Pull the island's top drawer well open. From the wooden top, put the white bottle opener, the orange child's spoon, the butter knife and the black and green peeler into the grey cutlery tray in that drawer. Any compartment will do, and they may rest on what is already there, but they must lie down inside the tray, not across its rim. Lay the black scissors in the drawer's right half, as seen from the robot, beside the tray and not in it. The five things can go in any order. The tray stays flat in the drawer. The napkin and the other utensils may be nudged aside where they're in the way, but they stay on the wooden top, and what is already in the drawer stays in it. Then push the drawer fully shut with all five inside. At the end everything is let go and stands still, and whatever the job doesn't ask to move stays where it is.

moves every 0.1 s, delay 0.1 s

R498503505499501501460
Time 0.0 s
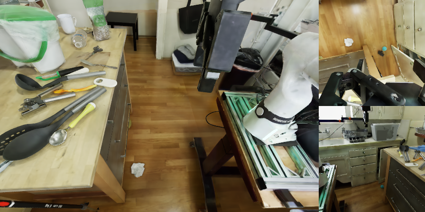C548 R516540301497599485488485402088e634470341

R496506509499503501460
R491516523497507503460
R486525536495511505460
R481537553493516508466
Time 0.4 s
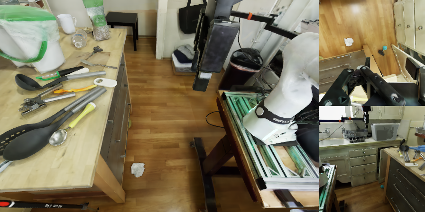C548 R514543305495599484484483403058e634470341

R479544563491519509475
R479547569490520511484
R480548571490520511494
R480548571490521512500
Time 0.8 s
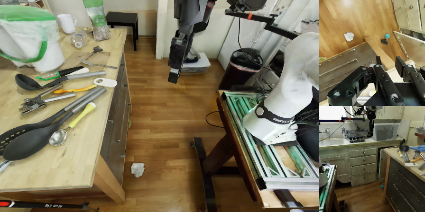C548 R505558328482596477464472411032e633470342

R479548570490521512500
R477549569490521511500
R476550570491520511500
R474550571492521510500
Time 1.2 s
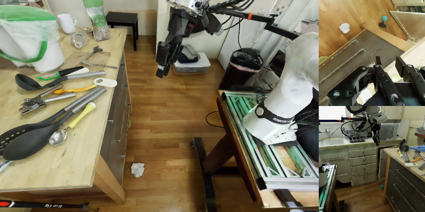C548 R498571349466590473450458424033e627469345

R473551573492521510500
R471551573492521510500
R470552573493520510500
R467551574494520509500
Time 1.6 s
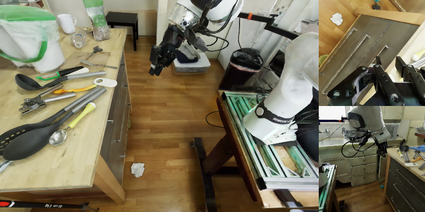C548 R493584367452583472441446440033e614469348

R464550576495520509500
R461551577495521509500
R460553576494521509500
R455556571493520509500
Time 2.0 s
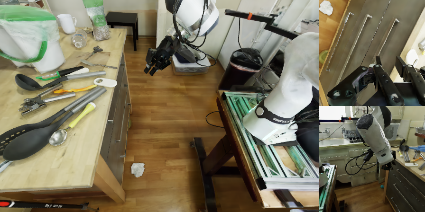C548 R485598388439576479434436460033e593474351

R451559569493520510500
R444562560492521510500
R439565552492521510500
R439561539493518509500
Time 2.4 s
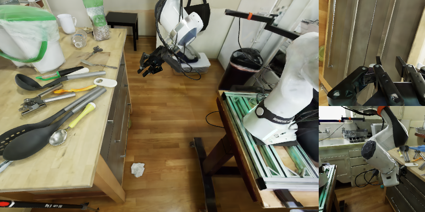C548 R471616407427568489434426484033e569487354

R442556528494515508500
R453542519496511507500
R464529514497508506500
R476514511499505505500
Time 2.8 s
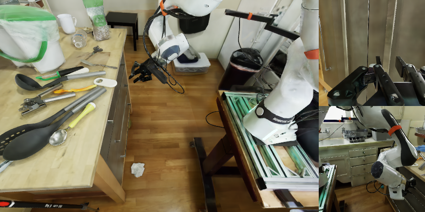C548 R460630411424564494436423495033e557499357

R485503509500503504500
R491497507500501503500
R495495505
R497496504
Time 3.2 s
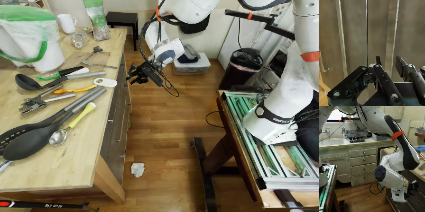C548 R457631412423563496437422496033e554503357

R498497503
R498498501
R499498500
R499498499
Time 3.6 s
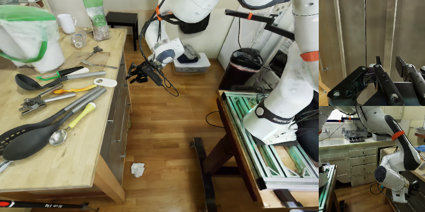C548 R456631413422562496438422496033e554503358

R500498499
hold
hold
hold
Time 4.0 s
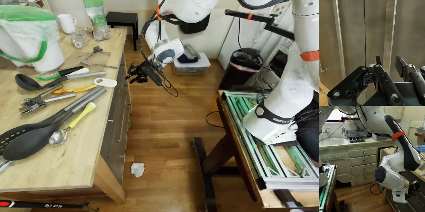C548 R456631413422562496438421496033e554503358

hold
R496501500
R491504501
R483509502
R476515504
R476520504
R478522505
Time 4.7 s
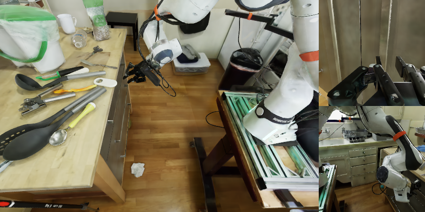C548 R451630413420560495440420495033e553505359

R481523504
R482521505499502498500
R484519504500502498500
R485518505500503498500
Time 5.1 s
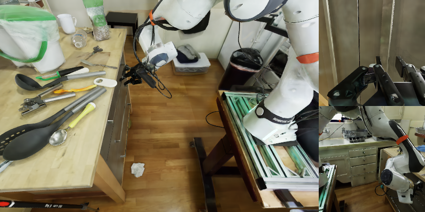C548 R446635412420560494441420495033e550510359

R489515504500503497500
R494513504500503497500
R497510505500503497500
R499509505500503497500
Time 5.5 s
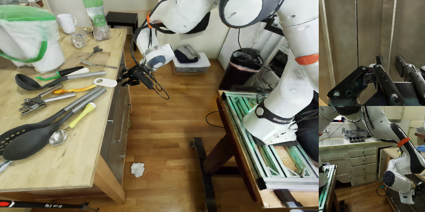C548 R444636412420559494441419495033e548513359

R499508505500503497468
R500509504500502496468
R500508503500502497471
R498504501500501498480
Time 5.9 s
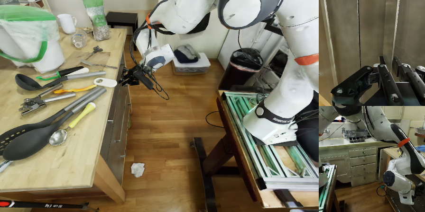C548 R444637413421561496439420497019e548513359

R497503501500500498482
R497503501500500499482
R497503501500500499482
R497503501
R497503501
R497503501
R497503501
R497503501
R497503501
R497503501
R497503501
R497503501
R497503501
R497503501
R497503501
R497503501
R497503501
R497503501
R497503501
R497503501
R501503501
R505504502
R516504502
R527504503
R546504505
R564504506
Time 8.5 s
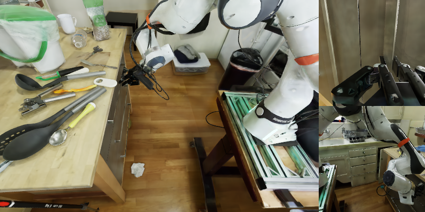C548 R445637413421561496439421497019e549512360

R583504507
R596504508
R604504508
R606504508
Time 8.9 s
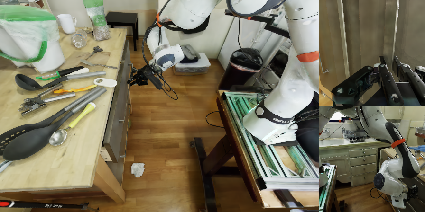C548 R466637415421561495440420497019e555504362

R606504508
R603504508
R601503508
R599503508
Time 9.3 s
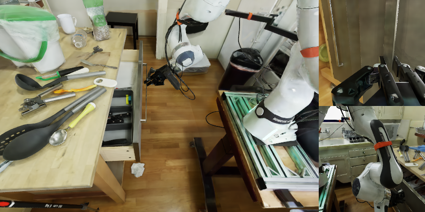C548 R487638416420560495440420497019e561497365

R597503508
R596503507
R596503507
R595503507
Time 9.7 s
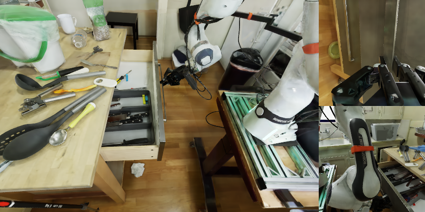C548 R511638418420560495440420497019e568492370

R590502507
R585502506
R572502505
R560502504
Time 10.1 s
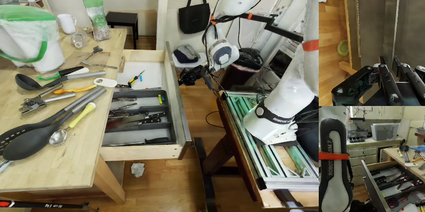C548 R534638420421561495439421497019e574490375

R543502503
R530501502
R518501501
R511501501
